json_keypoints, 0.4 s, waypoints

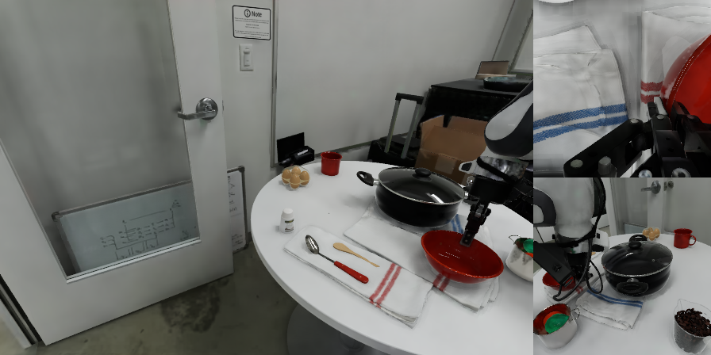R 444 -6 59, -8 37 -92, -12 92 38, 4. Camera 329 714 500, 72 -53 -46, -59 -81 1
{"arm": {"points": [452.9, -50.6, 169.6, 445.2, -16.8, 54.1, 442.2, 5.2, 63.2]}}

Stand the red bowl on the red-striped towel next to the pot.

{"arm": {"points": [459.1, -48.7, 164.4, 453.0, -13.6, 49.2, 449.5, 7.3, 58.1]}}
